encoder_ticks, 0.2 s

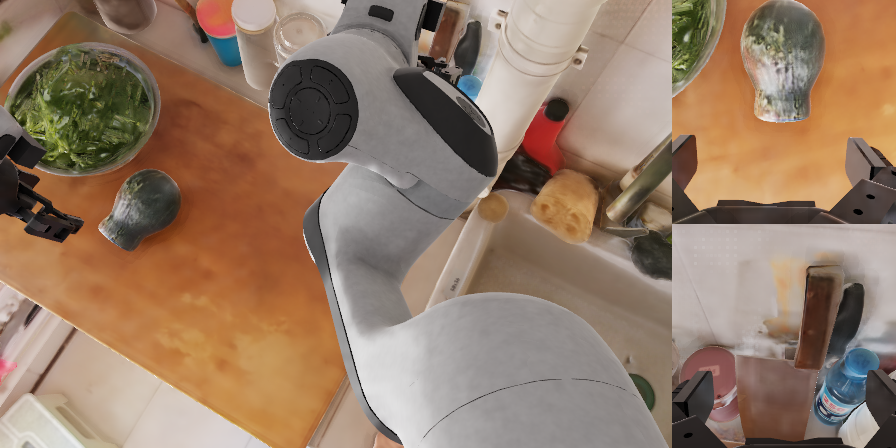R joints -100 -16 120 -116 -37 155 24, 660 -67 345, 68 -19 -71, -25 -97 3, 85. L joints -3 -13 11 -150 -16 148 10, 464 350 220, 22 -16 -96, -56 -83 1, 82. Camera 223 -50 940, 34 5 -94, 14 -99 0
913,1870,3415,732,1630,3812,2317,85,2018,1898,2177,339,1866,3730,2166,82

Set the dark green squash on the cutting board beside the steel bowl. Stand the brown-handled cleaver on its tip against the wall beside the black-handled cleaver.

945,1903,3391,699,1599,3811,2345,85,2035,1874,2170,338,1900,3705,2135,83
